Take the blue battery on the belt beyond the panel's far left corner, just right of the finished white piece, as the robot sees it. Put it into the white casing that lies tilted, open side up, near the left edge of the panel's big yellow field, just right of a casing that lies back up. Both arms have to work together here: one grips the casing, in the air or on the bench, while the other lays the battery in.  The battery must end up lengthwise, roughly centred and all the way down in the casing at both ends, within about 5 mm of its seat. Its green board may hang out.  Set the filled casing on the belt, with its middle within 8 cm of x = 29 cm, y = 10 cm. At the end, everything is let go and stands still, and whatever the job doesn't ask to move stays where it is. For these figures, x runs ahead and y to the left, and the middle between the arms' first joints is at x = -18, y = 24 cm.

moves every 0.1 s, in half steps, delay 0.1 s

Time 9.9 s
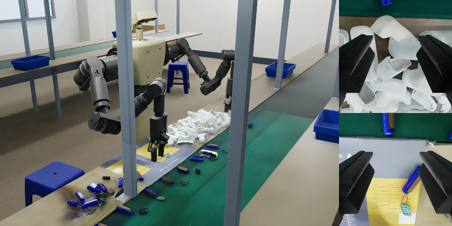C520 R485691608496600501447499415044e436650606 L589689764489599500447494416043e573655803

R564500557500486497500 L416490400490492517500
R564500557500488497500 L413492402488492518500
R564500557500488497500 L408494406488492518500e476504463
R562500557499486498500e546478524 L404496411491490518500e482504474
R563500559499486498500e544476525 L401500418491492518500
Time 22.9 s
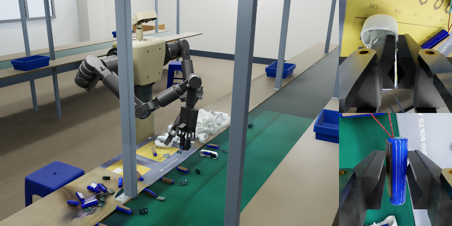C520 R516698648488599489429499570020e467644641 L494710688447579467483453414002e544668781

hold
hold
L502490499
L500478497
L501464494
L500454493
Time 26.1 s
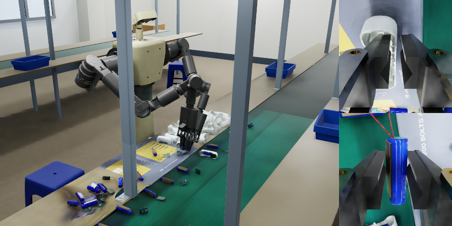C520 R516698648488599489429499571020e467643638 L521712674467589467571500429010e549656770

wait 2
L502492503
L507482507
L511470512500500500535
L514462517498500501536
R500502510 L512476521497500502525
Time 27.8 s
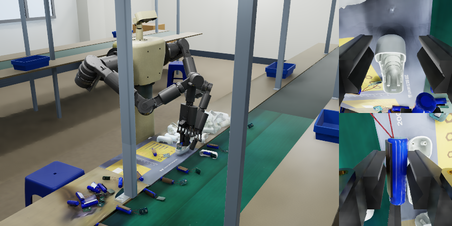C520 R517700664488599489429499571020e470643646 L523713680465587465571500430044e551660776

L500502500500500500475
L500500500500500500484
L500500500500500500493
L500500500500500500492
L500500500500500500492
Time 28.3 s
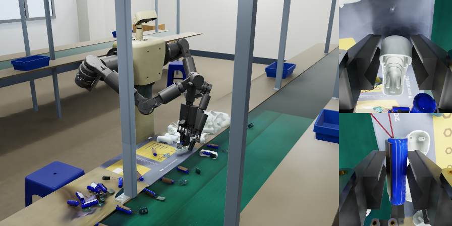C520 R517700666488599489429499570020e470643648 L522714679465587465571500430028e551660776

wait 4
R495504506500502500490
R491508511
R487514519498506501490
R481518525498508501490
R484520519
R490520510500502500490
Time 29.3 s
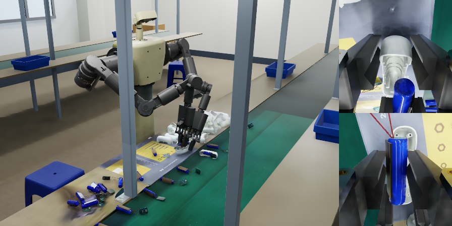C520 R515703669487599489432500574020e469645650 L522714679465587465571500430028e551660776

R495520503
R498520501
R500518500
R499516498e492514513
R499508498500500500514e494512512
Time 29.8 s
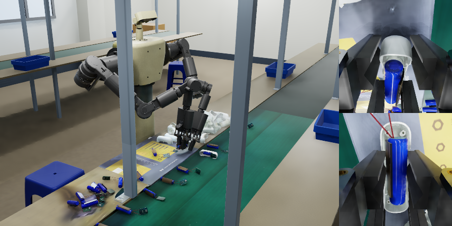C520 R513708671487599489433500574020e467649651 L522714679465587465571500430028e551660776

R500502500500500500507
R500500500500500500505
hold
hold
hold
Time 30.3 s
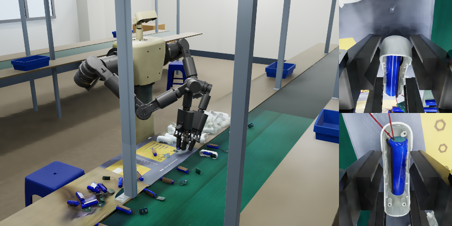C520 R513709671487599489433500574027e466650652 L522714679465587465571500430028e551660776

R500494503
R501486504
R497484509
R492486513
R490492514
R489500512
R493502507
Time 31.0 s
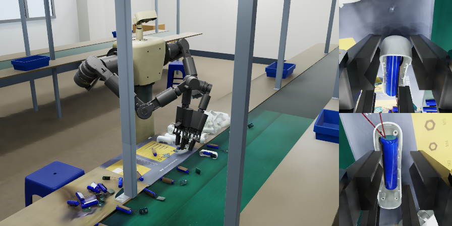C520 R512706673488599489433500574027e466649653 L522714679465587465571500429028e551660776

hold
hold
hold
R500502503497500502500
R499504506492500506500
R500506503495500503500
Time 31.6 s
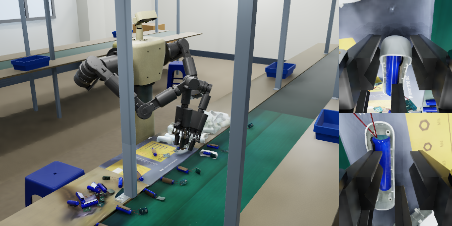C520 R511707674486598487433500574027e466650655 L522714679465587465571500429028e551660776

R501504502
R498504501
R497504502
R495504503500500497500
R496502505e490516507
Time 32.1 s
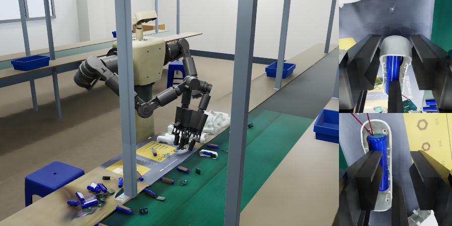C520 R510707675485598486433501574027e467649656 L522714679465587465571500429028e551660776

R497500502502500499500e491514509
R495500503503500498500
R496502505
R498502504
R497500502502500499500
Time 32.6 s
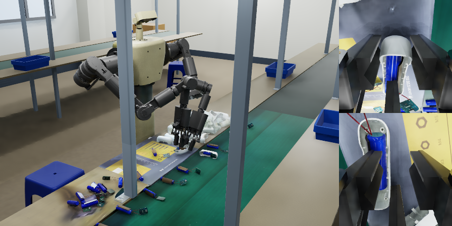C520 R510707676488598487433502574027e465652657 L522714679465587465571500429028e551660776

R497500502
R495502503502500499500
R498502504
R497502502503500498500
R497502502
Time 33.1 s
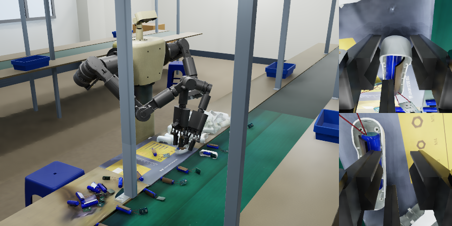C520 R509708677489599489433501574027e464653657 L522714679465587465571500429028e551660776

R495504503e490512510
R497502502500500497500e491512511
hold
R498502501
R500504500
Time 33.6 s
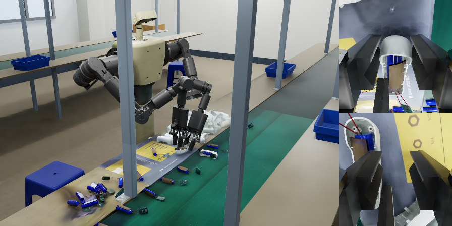C520 R508708678491599490433502574027e462656658 L522714679465587465571500429028e551660776

R500504500
R500500500
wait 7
R500492500500500503500
R501482502500502503500
R509486491
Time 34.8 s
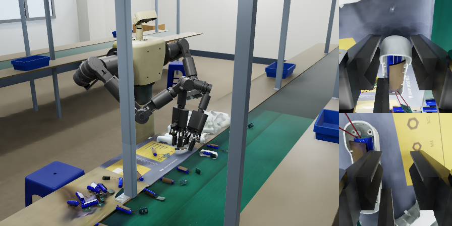C520 R508708677490599489433501574027e462655658 L522714679465587465571500429028e551660776

R514492485500500503500
R516496484
R515500482
R509500491
hold
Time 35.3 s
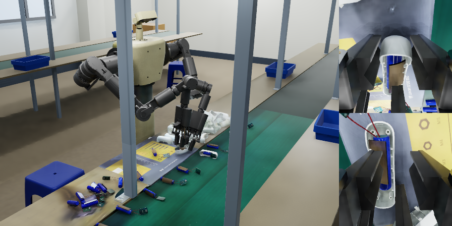C520 R511706674488599489433500574027e465652657 L522714679465587465571500429028e551660776

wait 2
R500502500
R500506500497500502500
R500510500
R500510500497498502500
R498508501497498502500
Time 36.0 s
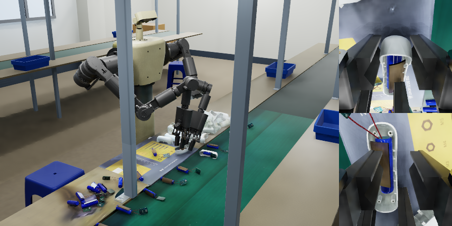C520 R511707673487598488434500575027e465652657 L522714679465587465571500429028e551660776

R500508503496500501500
R500508500
R498506501
R498504501
R498504501
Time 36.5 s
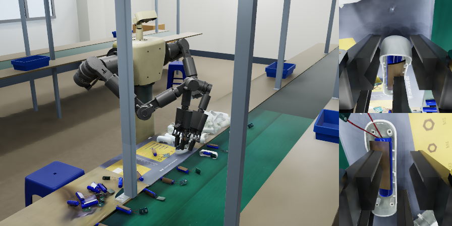C520 R511709674486598485433502574027e465652658 L522714679465587465571500429028e551660776

R497504502503500498500
R497504502
R494506502503500498500
R495502503504500495500
R497504502
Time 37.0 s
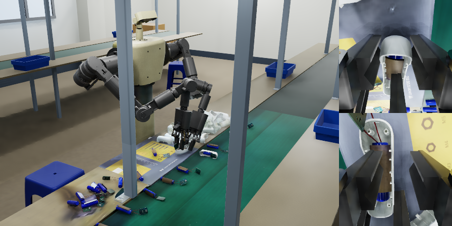C520 R511710674489599487433502574027e464654658 L522714679465587465571500429028e551660776

R497506502503500498500
R497506502
R497504502
hold
hold
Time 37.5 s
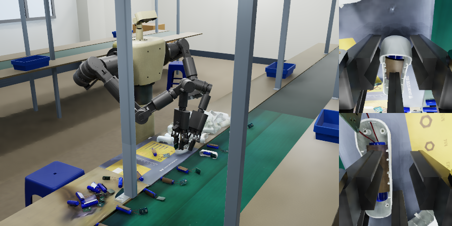C520 R510711675491599489433502575027e462656656 L522714679465587465571500429028e551660776

hold
R500500500
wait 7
R500496500503500498500
R500492500505498494500
R494494495505498494500
R489494488504498495500
R486496488
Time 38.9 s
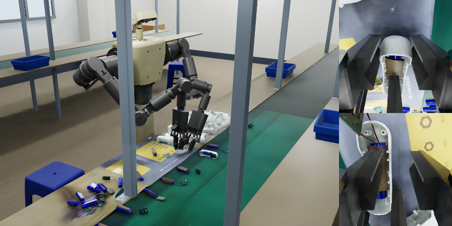C520 R510710675494600492432502574027e460657655 L522714679465587465571500429028e551660776

R488500489
R489500491
R489500491
R491500491
R493500493
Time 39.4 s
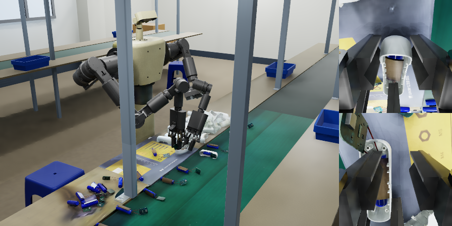C520 R507709672496600493431502573027e458659652 L522714679465587465571500430028e551660776

R495500496
hold
hold
hold
R498502497
R498502497
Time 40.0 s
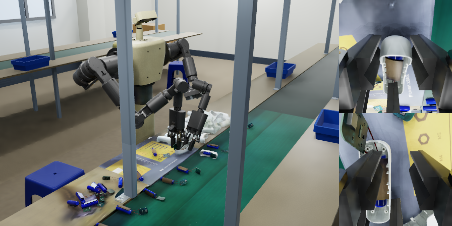C520 R506709671496600493431502573027e457660651 L521713679465586464571500429028e550660776

R498500497
R496500498
R495502496
R497502495
hold
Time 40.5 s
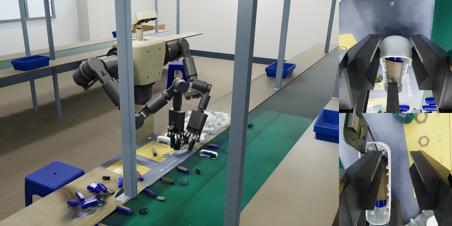C520 R506709671496600494431502572026e457660650 L521713678464586464571500430028e550660776

hold
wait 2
R503498505505502497500
R509498509509502491500
R510486510510500490500
R512472511510500490500
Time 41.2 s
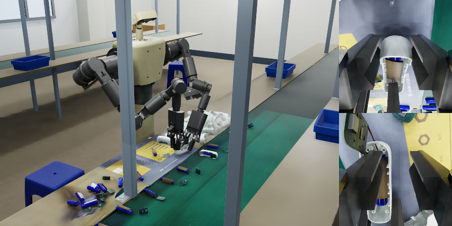C520 R506708671499600497432502573026e456661649 L521713678464586464571500430028e551660776

R507448507507500495500 L503490498
R501428502 L505478497
R492424486506500491500 L515474473500496500490
R481430469511500485500 L526476450500490500490
R470450457516500484500 L533482428498486501490
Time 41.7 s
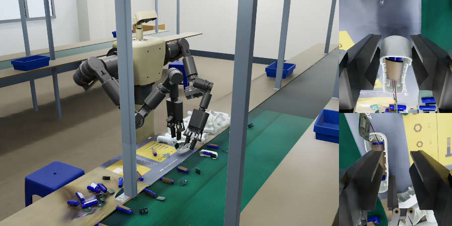C520 R506692670507600504432501574026e458658647 L524710676466587465572501431028e551657773

R470468453516498481500 L536496419498484501490
R475482461512500486500 L531502429499486498490e509448460
R485488479507502493500 L524510447500490500490e511454470
R494496492e486494459 L515522470
L509532489
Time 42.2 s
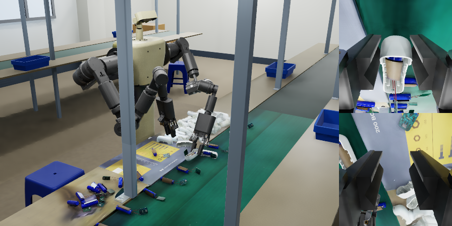C520 R500686662517597515433500574026e452661637 L533711659470587461580501440028e552646763

L502524496
L500516500
L499506498500500500515e512496504
Re496498488 L499500498500500500515e512494504
Re496498488 L500500500500500500512
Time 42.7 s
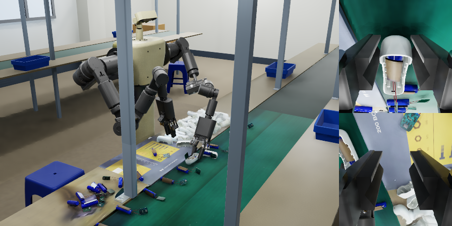C520 R500685661517597515433500574026e451660635 L532715658469587460580501440029e552645762

hold
hold
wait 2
L502490503
L506480508
L511464516
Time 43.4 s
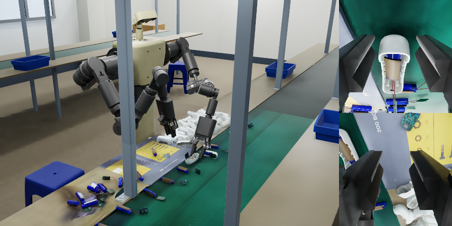C520 R500685661518597515433501574026e451660633 L533714658470587460580501440040e553645763

L517452525
L519444531
L519440538
Re496496488 L519440541
Re495496486 L518440543
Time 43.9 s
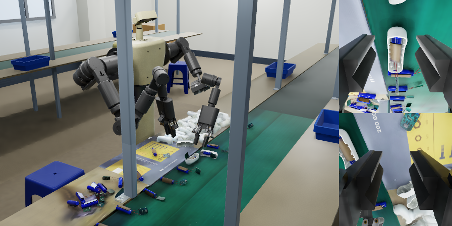C520 R500685662518597515433500574026e451660633 L537700666470587460580501440040e559645768

L511458529
L508476519
L505488507
L501496502
hold
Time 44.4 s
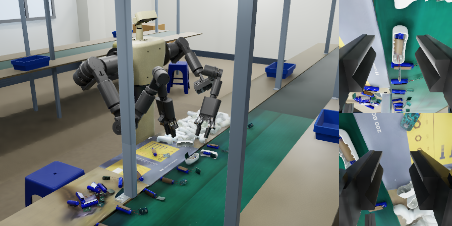C520 R500685661518597515433501574026e451659632 L540692672470587460580500440040e564644771

hold
hold
hold
hold
hold
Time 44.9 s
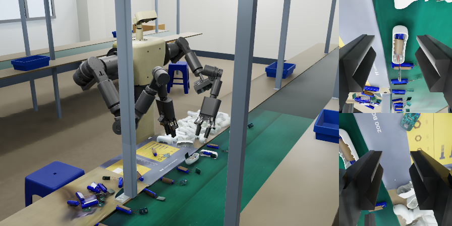C520 R500685661518597515433501574026e451659632 L540692672470587460580500440040e564644771

hold
hold
hold
hold
hold
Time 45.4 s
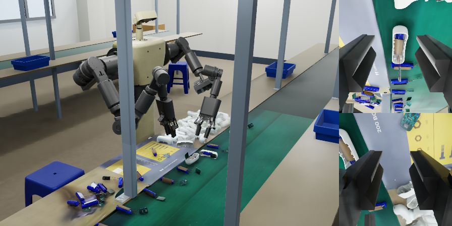C520 R500685661518597515433501574026e451659632 L540692672470587460580500440040e564644771

hold
hold
hold
hold
hold
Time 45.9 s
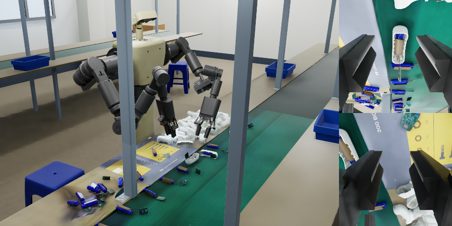C520 R500685661518597515433501574026e451659632 L540692672470587460580500440040e564644771

done
